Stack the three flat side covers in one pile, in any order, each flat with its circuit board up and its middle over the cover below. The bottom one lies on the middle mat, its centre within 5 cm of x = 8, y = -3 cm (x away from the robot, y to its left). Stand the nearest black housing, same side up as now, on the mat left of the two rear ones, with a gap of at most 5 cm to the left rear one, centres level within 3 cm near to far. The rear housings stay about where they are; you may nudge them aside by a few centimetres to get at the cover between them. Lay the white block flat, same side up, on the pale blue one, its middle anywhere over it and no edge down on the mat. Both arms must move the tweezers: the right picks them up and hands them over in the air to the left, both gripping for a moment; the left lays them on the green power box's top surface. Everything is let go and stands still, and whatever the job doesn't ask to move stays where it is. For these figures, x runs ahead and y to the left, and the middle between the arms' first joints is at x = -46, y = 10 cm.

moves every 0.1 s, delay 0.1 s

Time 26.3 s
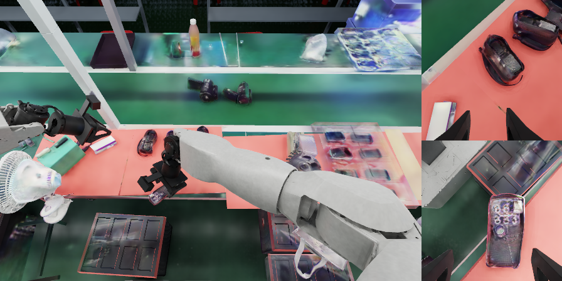C557 R457674314468590470432500573068e556588267 L411644356543580541569500427032e313568261

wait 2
R501501499
R501501499
R492509498500502500500
R484516498500504500500
R483523497500504500500
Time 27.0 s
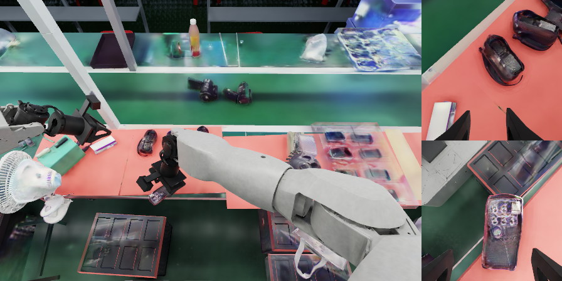C557 R456676315468590471434500575068e554589267 L411644356543580541569500427032e313568261

R484526494499503501500
R492521495e489517493
R498515498e493513493
R498511498
R499510499
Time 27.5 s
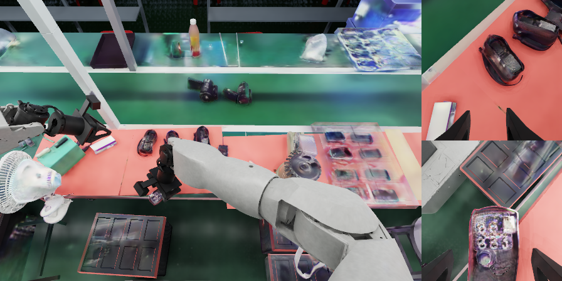C557 R453686313467590471437501577068e549595266 L411644356543580541569500427032e313568261

R497505499501499500460
R497502499501499500460
R498500500500500500473
R497499500500500500482
R497496500500500500482
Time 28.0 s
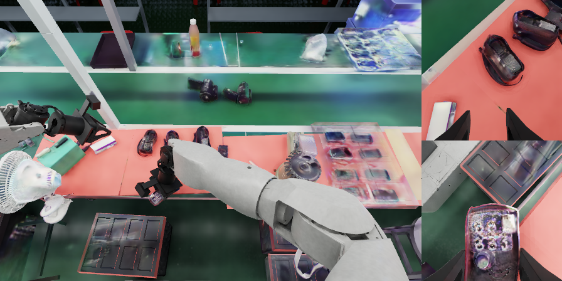C557 R453687313467590472436501577045e549596266 L411644356543580541569500427032e313568261

R498492499500500501482
R499485500
R500479500
R503485501
R503491505
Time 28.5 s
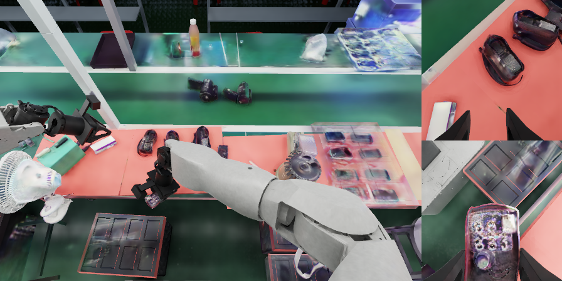C557 R451683311467590471435501576045e550595265 L411644356543580541569500427032e313568261

R501496504
R500498501
R501498501
R501498501
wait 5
R505498504500505499490
R510496507500511499490
R514497509500516500490
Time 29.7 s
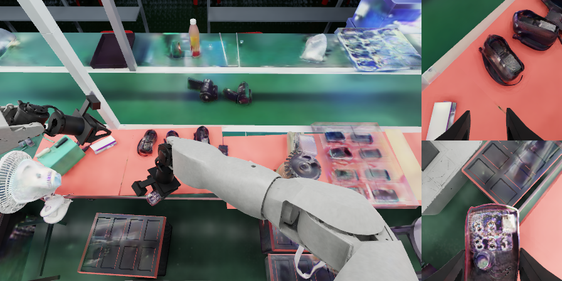C557 R453680314466590473441502581045e552594264 L411644356543580541569500427032e313568261

R516501508500519500490
R517504505500520500490
R516506501499520500490
R516507501499520500490
R516505504499519500490
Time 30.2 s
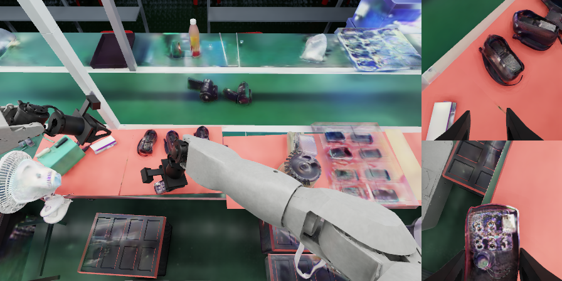C557 R460679320459590488473500596045e559594258 L411644356543580541569500427032e313568261

R516504505499519500490
R516504505499520500490
R516505504500520499490e509512477
R516506502499519499490e507513476
R514508500499519500490
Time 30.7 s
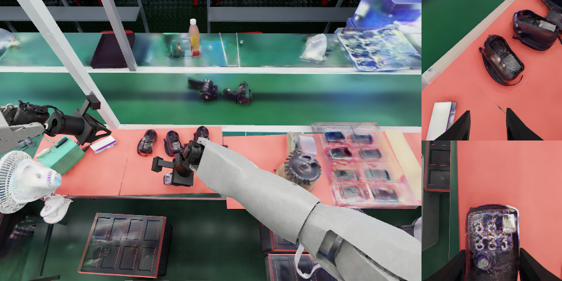C557 R468677326457590506512499599045e564598248 L411644356543580541569500427032e313568261

R514509500499519500490
R514510500499519500490
R515509502499519500490
R513512501499519500490
R511515500499519500490
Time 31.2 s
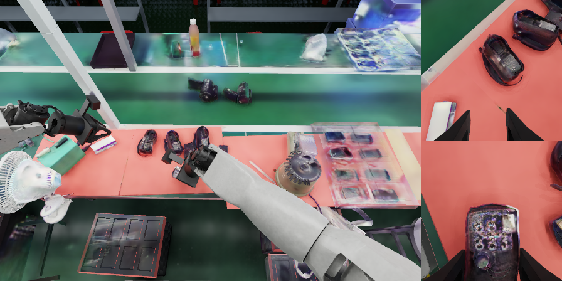C557 R475679330461590520543499590045e565603240 L411644356543580541569500427032e313568261

R506518495498511500490
R499518492498502500490
R496516493
R498512499
R498507500500500501514e500497505
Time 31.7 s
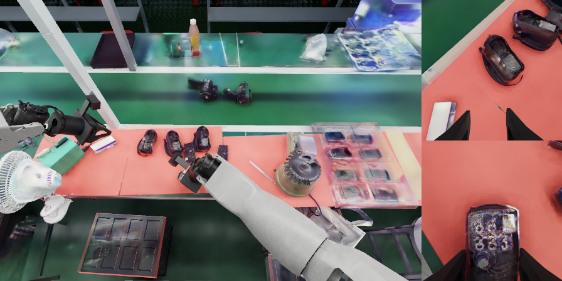C557 R478685328463591521551501586045e564607235 L411644356543580541569500427032e313568261

R499506500500500500509e501496506
R501503500500500499510
hold
R501495501500500500508
R501491501500500500507
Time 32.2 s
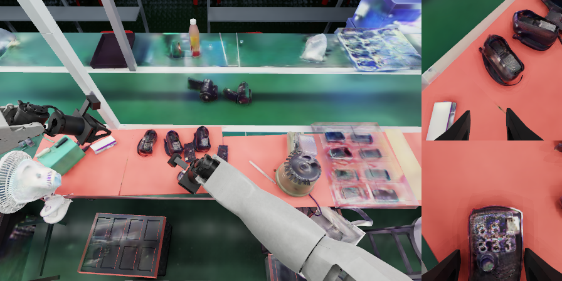C557 R477686328463590521551501586059e565605237 L411644356543580541569500427032e313568261

R501483501
R500477501e510488505
R500484500e508490505
R502493503
R502501501
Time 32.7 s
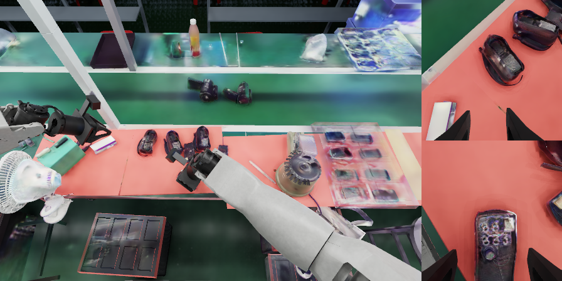C557 R476678329462590521551501586061e567603238 L411644356543580541569500427032e313568261

R501502500
R501502499
R501503499
R501502499
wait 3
R500495509500504500496
R500488519500507500500
R499489526500512500489
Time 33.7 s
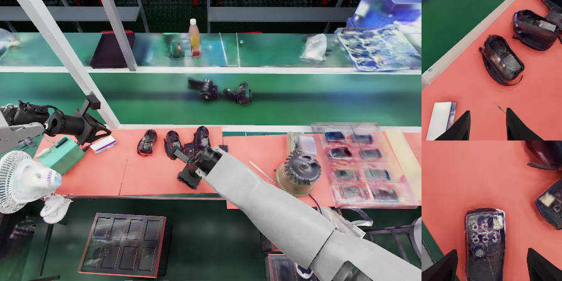C557 R479677332465591523555500583058e565603239 L411644356543580541569500427032e313568261

R495493528501514501491
R492497524501515501487e481513505
R493504514498515501492e482513502
R494504510498515501487
R495501513500516502491
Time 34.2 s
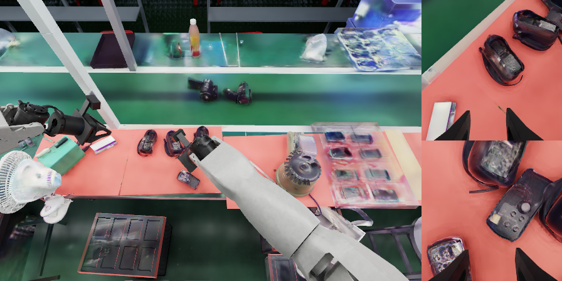C557 R479674345474590534576498565036e558608241 L411644356543580541569500427032e313568261

R495500510499516502487
R495501507499516501492e489505504
R496499508500515501491
R495499507500515501500
R493501505500516502500
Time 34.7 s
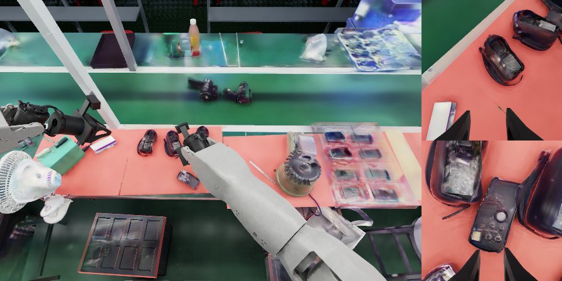C557 R481672352486590542593497536018e551613241 L411644356543580541569500427032e313568261

R491505500499515502500e484510499
R490507499498515502500e487505503
R495501506499515501500
R501494511502510500500
R493496504501503502500e497500503
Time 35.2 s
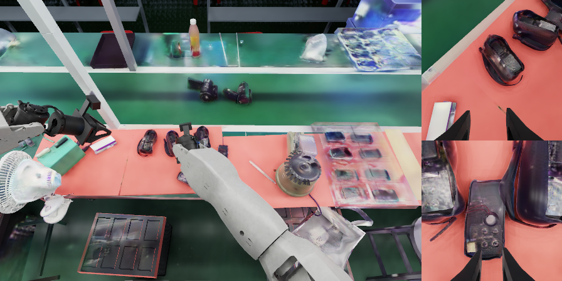C557 R480675353496590543599498515018e544618240 L411644356543580541569500427032e313568261

R493501498e502498502
R498498501
R501497502
R501498501
hold
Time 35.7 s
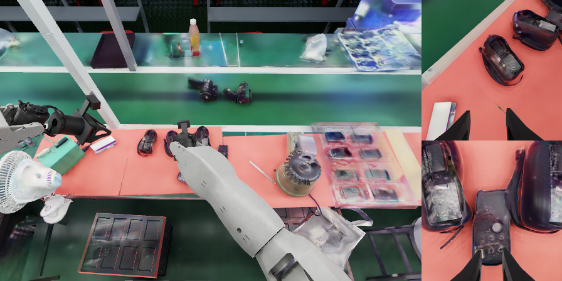C557 R478675352495590543599499515018e543618241 L411644356543580541569500427032e313568261

hold
hold
hold
R499501500500499501540
R498503501500498502540
R499506501500499501529e510489510
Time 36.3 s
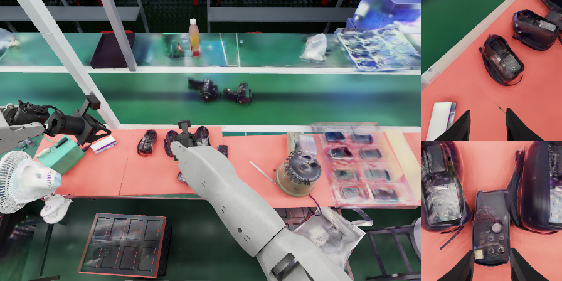C557 R477675352492590543599501516051e544617241 L411644356543580541569500427032e313568261

R500510500500500500510e510488512
R503513504
R506516509
R503518504
R499517499e502494508
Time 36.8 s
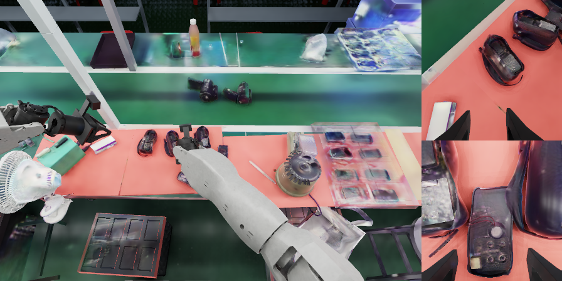C557 R479683353493590543599500515060e546615244 L411644356543580541569500427032e313568261

R496511499e503493510
R498507502
R504499508501501500466
R504500505501500499466
R500500501500500500479e504493507
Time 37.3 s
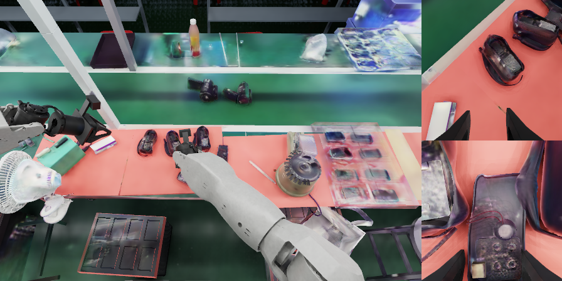C557 R477688352492590542599501516041e547613246 L411644356543580541569500427032e313568261

R500499502500500500487e505491508
R502497500500500500487
R502497497500500500487
R502498489
R503497486
